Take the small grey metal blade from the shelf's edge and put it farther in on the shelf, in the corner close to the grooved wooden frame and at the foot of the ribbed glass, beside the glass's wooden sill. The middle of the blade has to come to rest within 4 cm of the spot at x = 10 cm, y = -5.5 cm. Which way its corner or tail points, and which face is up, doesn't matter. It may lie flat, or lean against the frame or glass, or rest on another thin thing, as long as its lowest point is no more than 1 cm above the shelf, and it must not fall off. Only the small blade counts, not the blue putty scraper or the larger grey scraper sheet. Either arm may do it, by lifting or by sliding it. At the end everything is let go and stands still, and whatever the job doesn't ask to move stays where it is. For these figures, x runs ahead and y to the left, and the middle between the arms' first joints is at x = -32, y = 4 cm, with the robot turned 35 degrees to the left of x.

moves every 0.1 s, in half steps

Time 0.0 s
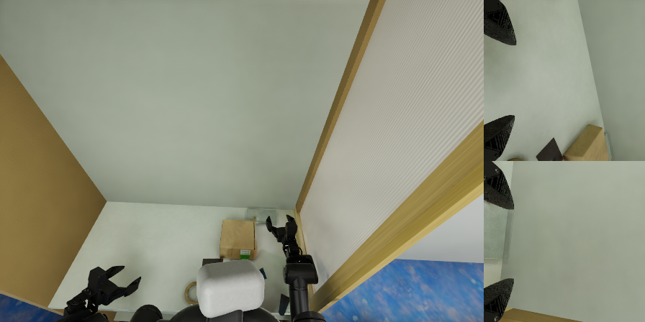C545 R552761410489527596599502511092e559756264 L386762337536559572590500455093e413743226

R500504496e500500494
R501518482498502500500e499500480
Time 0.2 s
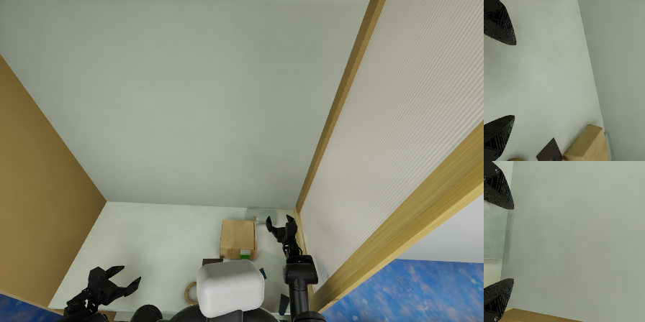C545 R553762410490527596599502510092e559756263 L386762337536559572590500455093e413743226

R502538462496504498500e498500458
R499554442494504498500e500498436
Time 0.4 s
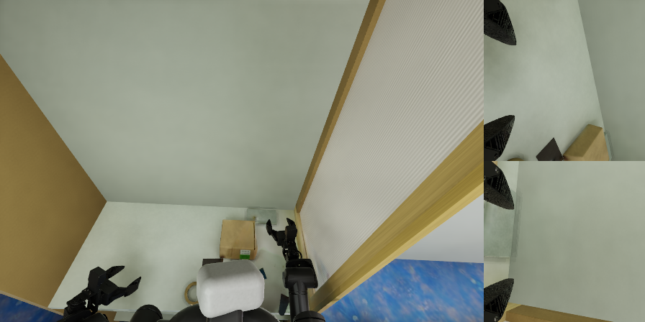C545 R553766405491528596600501509092e559756258 L386762337536559572590500455093e413743226

R498568424492504498500e499494418
R498576406492506498500e500486402
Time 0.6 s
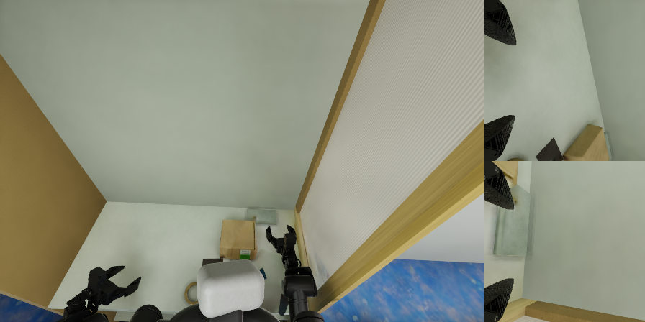C545 R553770400493530595600501507092e558756253 L386762337536559572590500455093e413743226

R499580388490508497500e498476390
R495580374488508497500e499466382
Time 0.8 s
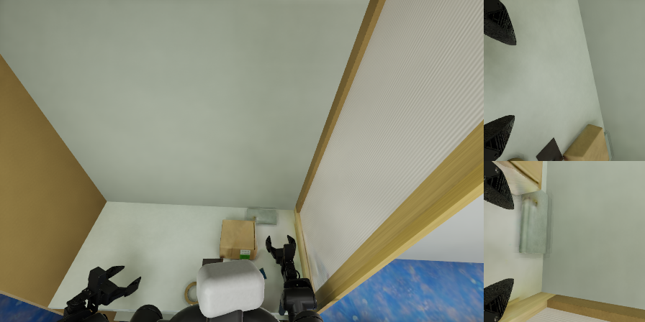C545 R554780386497533594600500503092e558753239 L386762337536559572590500455093e413743226

R496572364488508499500e499452378
R495564353488508499500e499440376
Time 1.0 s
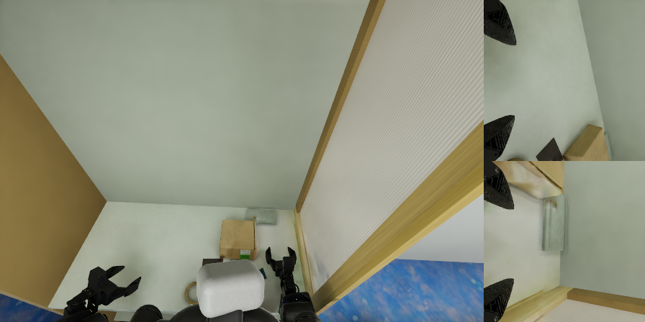C545 R554786373501536593600500499092e558748227 L386762337536559572590500455093e413743226

R497554348486510499500e499426380
R497542348486512501500e499416388
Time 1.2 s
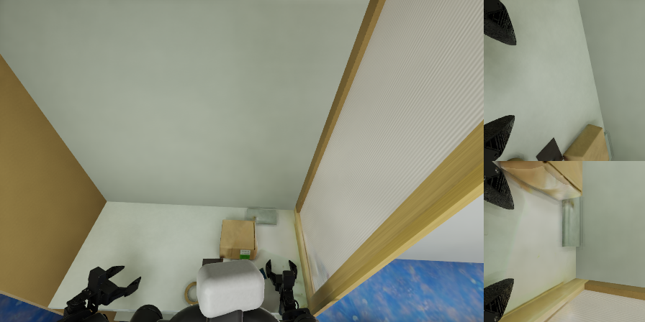C545 R554790362504539592600499496092e558743218 L386762337536559572590500455093e413743226

R497528352486512501500e498408398
R498518356486510503500e499400408
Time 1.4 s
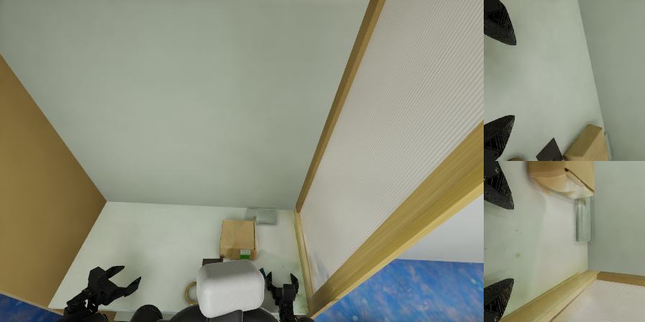C545 R554792344509543590600500490092e558731205 L386762337536559572590500455093e413743226

R500506366488510503500e501398422
R503500378488512501500e502400436
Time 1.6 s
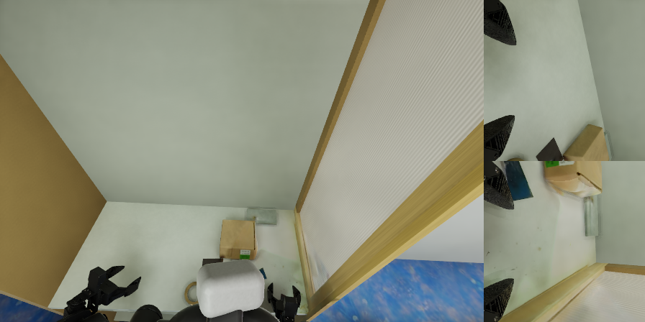C545 R555792334511546588599500487092e558724199 L386762337536559572590500455093e413743226

R502494392488512501500e501408448
R503490410490510503500e500416460
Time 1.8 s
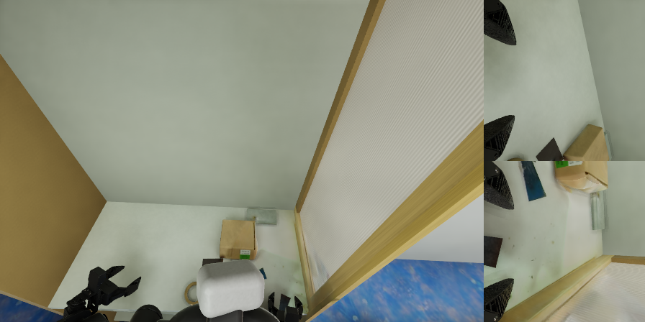C545 R555791321516550585598500482092e558713193 L386762337536559572590500455093e413743226

R502488428492508502500e502430472
R503490448494506502500e501448482
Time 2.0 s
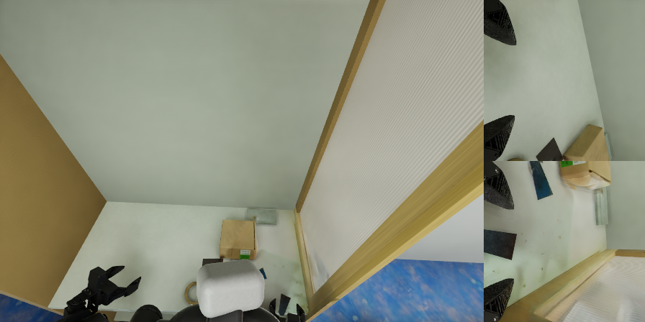C545 R556790314518552584598500479092e557706190 L386762337536559572590500455093e413743226

R500494470e501468490
R499498488e502486496
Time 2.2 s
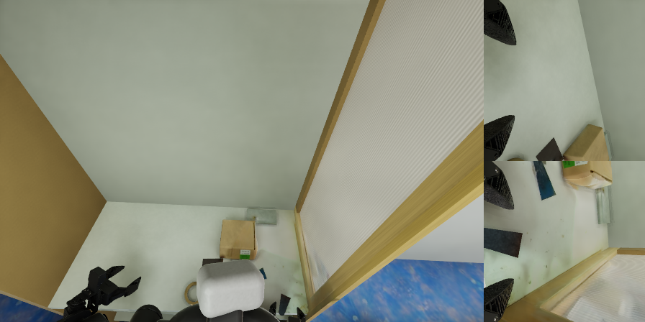C545 R556790312518553583598500478092e558704189 L386762337536559572590500455093e413743226

hold
hold
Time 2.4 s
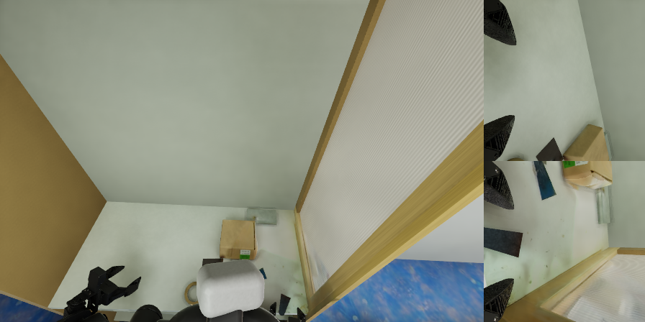C545 R556790312518553583598500478092e558703189 L386762337536559572590500455093e413743226

hold
hold
R500504502498500500470
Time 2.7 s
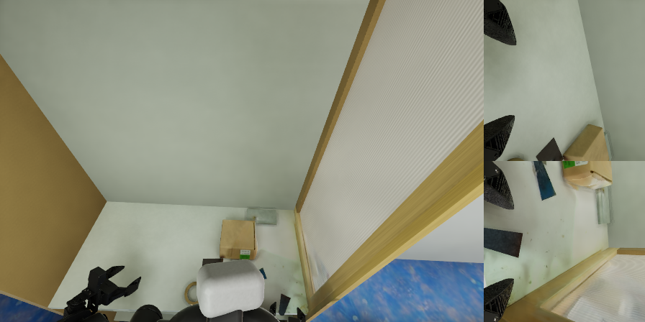C545 R556790312518553583598500478090e558704189 L386762337536559572590500455093e413743226

R502510504498500500470
R502508508500500500475e545516513
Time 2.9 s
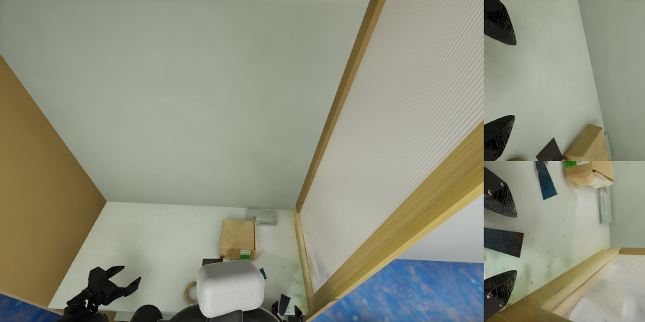C545 R556791312519554582597500478069e559704190 L386762337536559572590500455093e413743226

R502510508500500500489e557518517
R495512510
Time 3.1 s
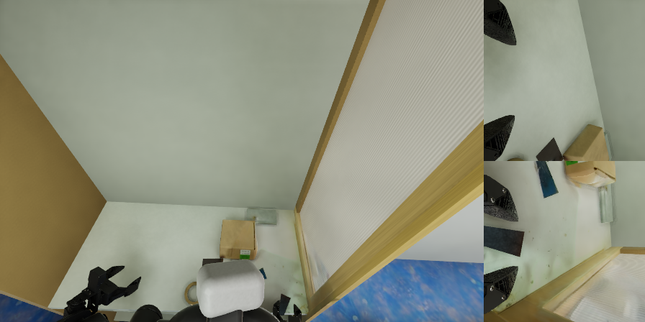C545 R556791312519554582598500478063e564706191 L386762337536559572590500455093e413743226

R498510508
R500510506e525516514
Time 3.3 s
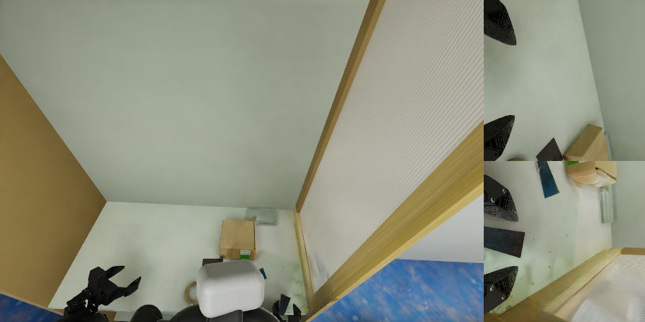C545 R556793313519554582598500478063e566707192 L386762337536559572590500455093e413743226

R502512506e531516516
R498510506
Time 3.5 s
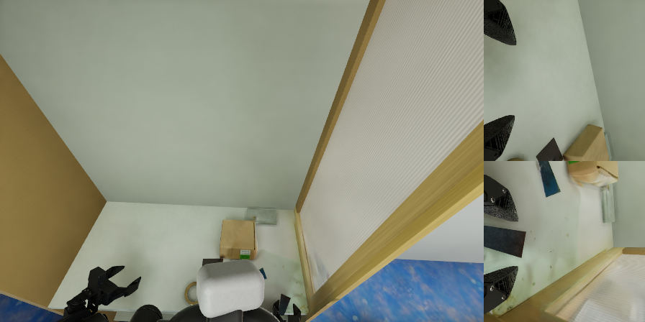C545 R556794313519554582598500478063e568708193 L386762337536559572590500455093e413743226

R500510506
R500512506
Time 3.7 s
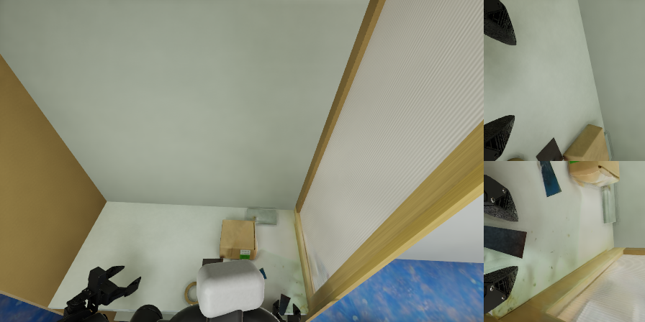C545 R556795314519554582598500478063e569709194 L386762337536559572590500455093e413743226

R500512504e513514511
R500512504e515514511
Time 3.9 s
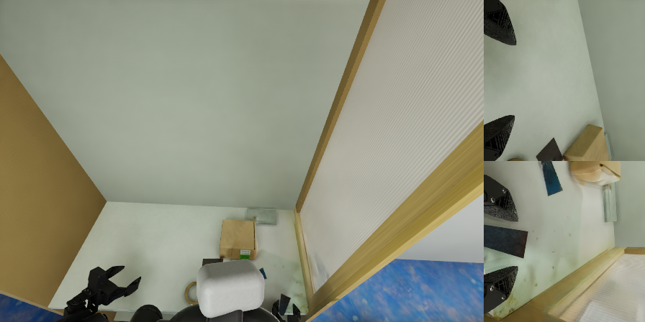C545 R556796314519554582598500478063e570710195 L386762337536559572590500455093e413743226

R500514504
R500512502
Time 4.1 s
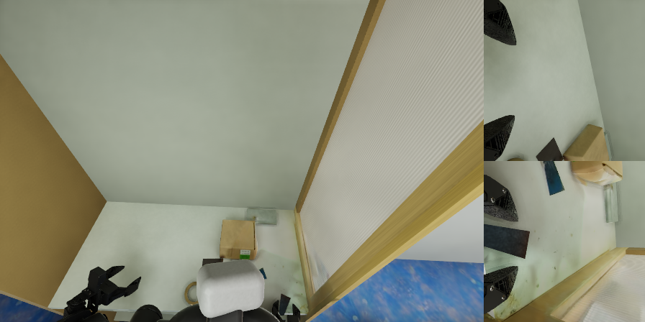C545 R557798314519554582598500478063e570711195 L386762337536559572590500455093e413743226

R500512502
R498514502
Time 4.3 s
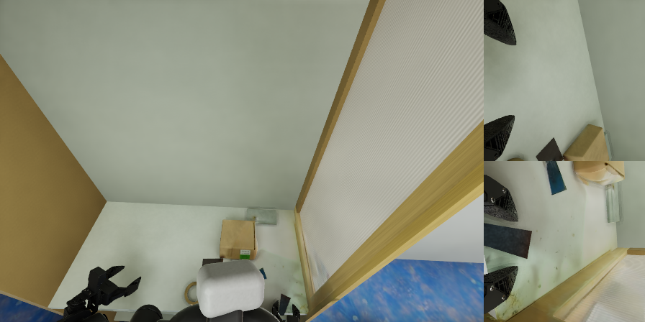C545 R557799314518554582598500478063e570712196 L386762337536559572590500455093e413743226

R498512504
R500512504
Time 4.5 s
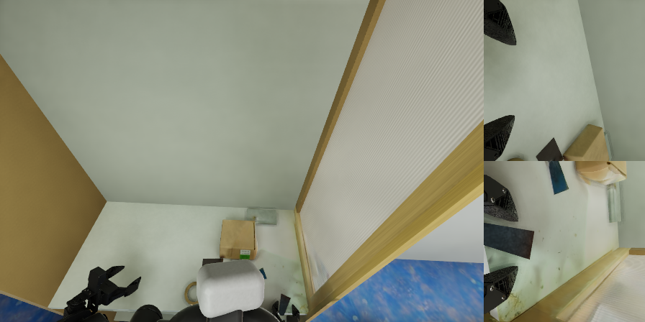C545 R556800314518554582598500478063e570713196 L386762337536559572590500455093e413743226

R500512504e508514508
R500516500e510512509
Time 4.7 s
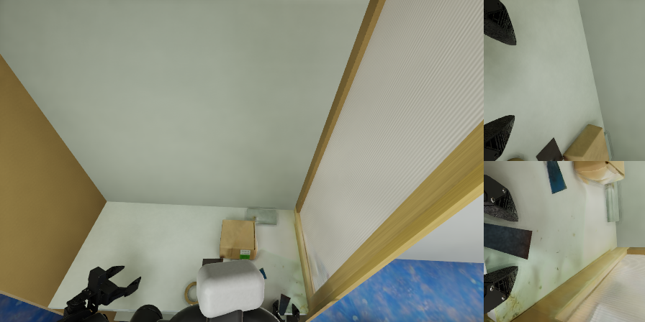C545 R557800315519553583598500478063e570714196 L386762337536559572590500455093e413743226

R500500500500500500500
R500500500
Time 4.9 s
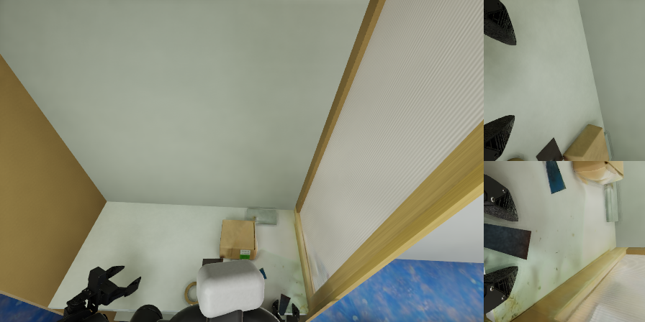C545 R557800315519552583598500478063e571714197 L386762337536559572590500455093e413743226

hold
hold
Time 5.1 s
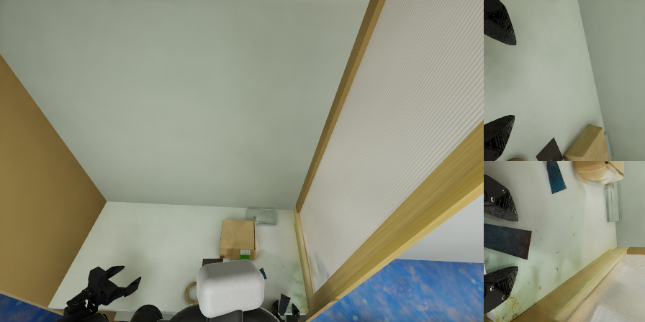C545 R557800315519552583597500478063e571714197 L386762337536559572590500455093e413743226

R500502500502500500460
R500502500502500500460
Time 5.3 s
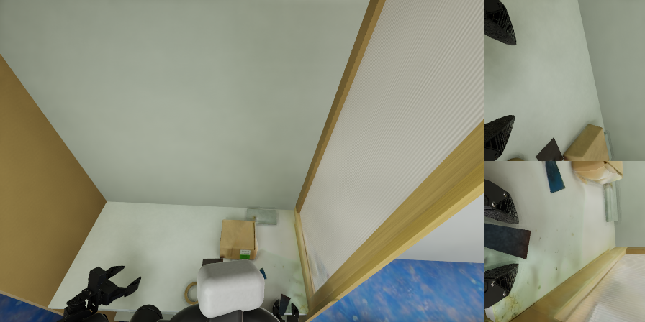C545 R557800315519552583597500478056e571714197 L386762337536559572590500455093e413743226

R498504500500500500463
R498506498498500500478
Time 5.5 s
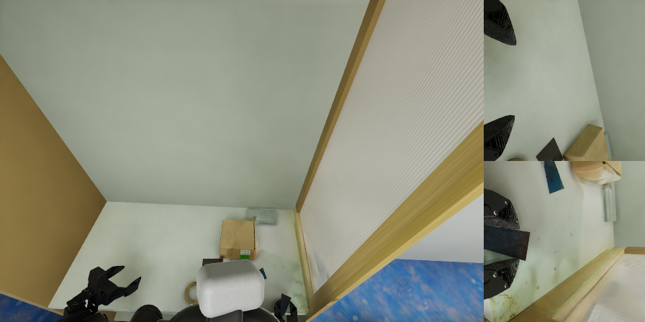C545 R557800315519551584597500478041e571714197 L386762337536559572590500455093e413743226

R498506496498500500478
R498506496498500500478
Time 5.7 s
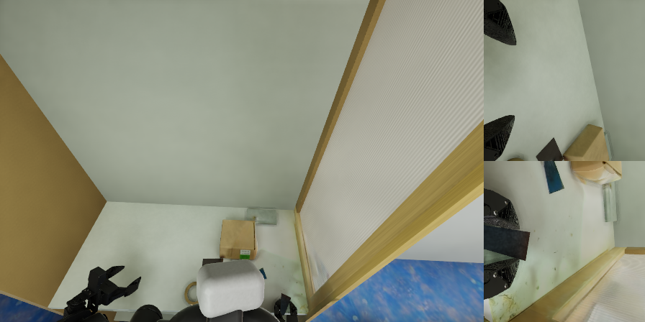C545 R557800316519551584597500478041e571714197 L386762337536559572590500455093e413743226

R498506496
R500506496
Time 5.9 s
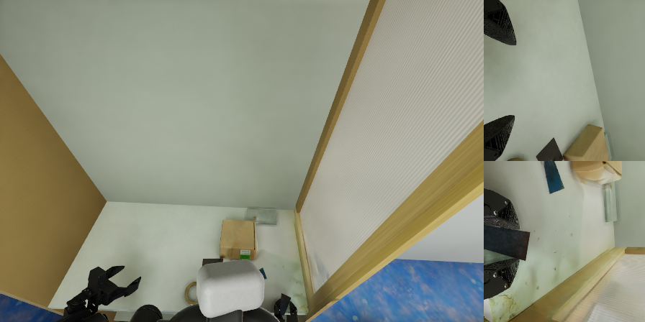C545 R557800316519552584597500478041e571714197 L386762337536559572590500455093e413743226

R500506496
R498506496
R498506496
R500506496
R500506496
R500506496
R504494502498502500490
R510482509498504500490
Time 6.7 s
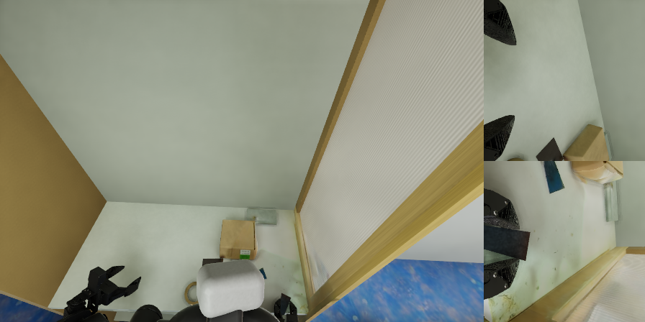C545 R557799316520553583597500477041e571714197 L386762337536559572590500455093e413743226

R526478532500512500490
R541478553502520500490
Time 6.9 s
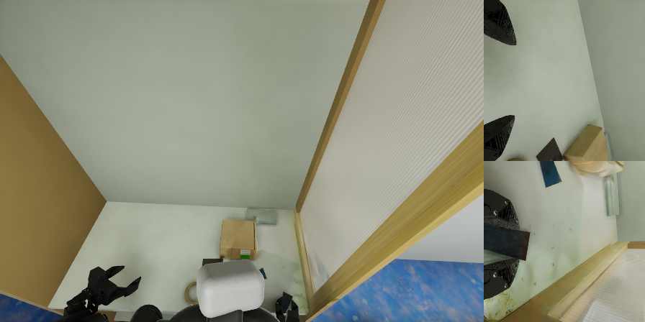C545 R560799318524554580596499472041e570716198 L386762337536559572590500455093e413743226

R546478565504522500490
R542482563504520500490
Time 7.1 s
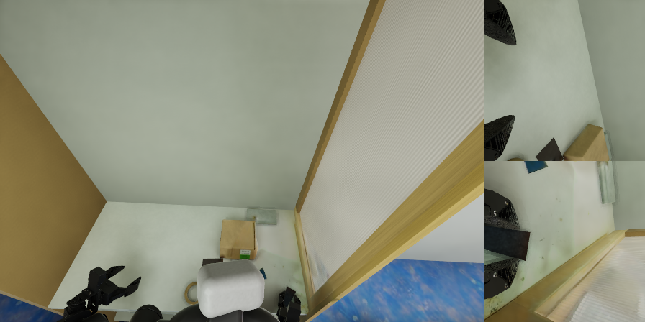C545 R564798324529555578594499465041e569721200 L386762337536559572590500455093e413743226

R529486544504514500490e506534526
R524490537504512500490e512530527
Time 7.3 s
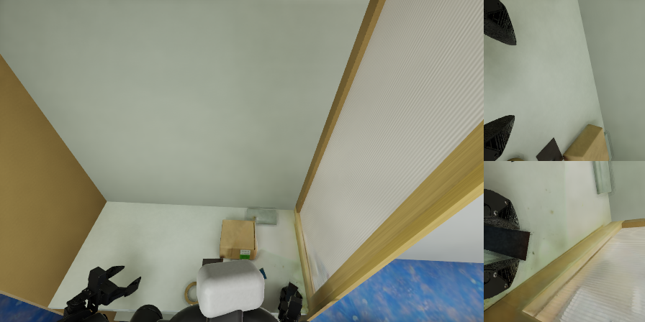C545 R567797328533555577592500460041e569724202 L386762337536559572590500455093e413743226

R522498533504510498490
R522500533504510498490
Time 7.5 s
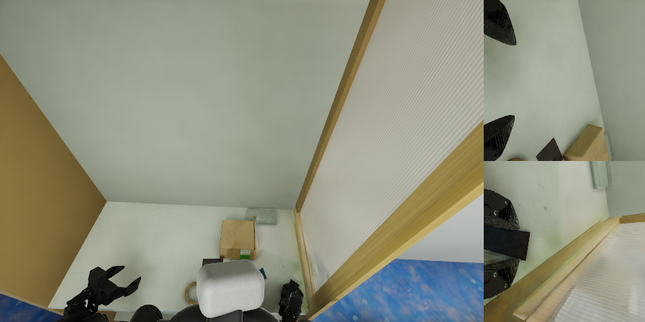C545 R569797330536554577591500458041e569727204 L386762337536559572590500455093e413743226

R519500525502508500490
R515496519502506500490e513516519
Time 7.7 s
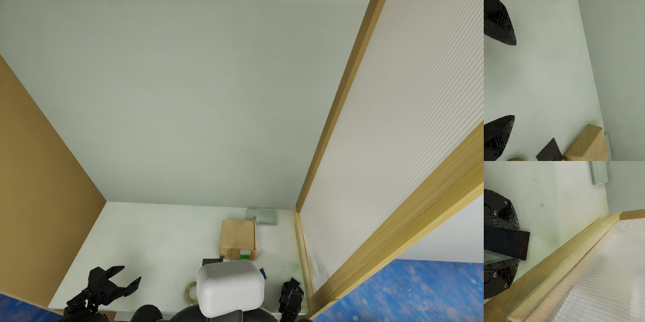C545 R570798332537554575590500456041e568729206 L386762337536559572590500455093e413743226

R513500515502506500490e517512517
R509504515
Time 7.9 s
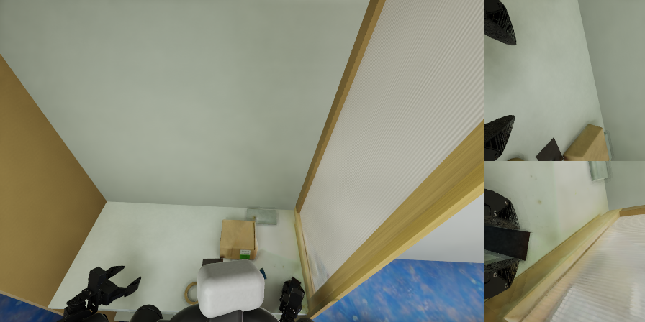C545 R571798333539554575589500454041e570730207 L386762337536559572590500455093e413743226

R509504515502504500490
R509504513
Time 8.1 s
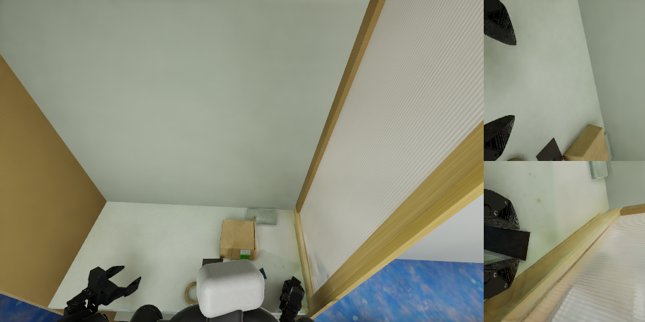C545 R572799335540554574588500453041e570732209 L386762337536559572590500455093e413743226

R509506513502506500490
R509504511
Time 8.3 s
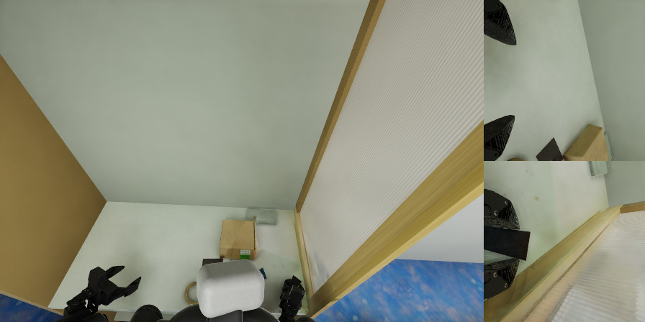C545 R573799336541554574588500452041e570733210 L386762337536559572590500455093e413743226

R506502506e513504511
Re516500507
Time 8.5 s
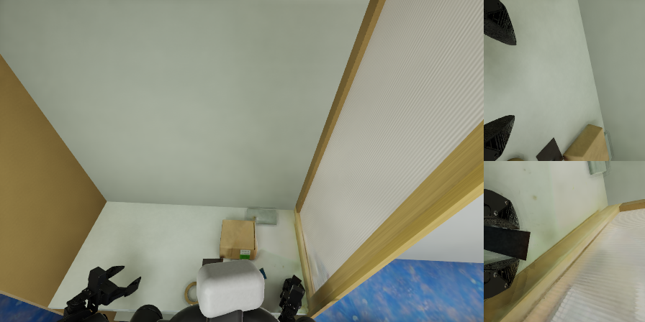C545 R573799336541554574587500451041e570733210 L386762337536559572590500455093e413743226

hold
hold
